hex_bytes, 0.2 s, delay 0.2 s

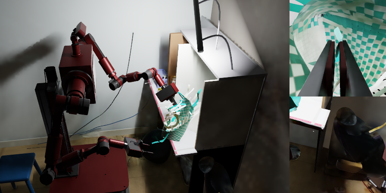R 25 1177 1149, 91 39 13, 24 -27 -93, 92. L 219 1137 1553, 55 69 -47, 64 -71 -30, 5. Camera 1291, 0 56 83, 100 0 0

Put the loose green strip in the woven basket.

8008008008008008000127D77FC8878537717E8FFF
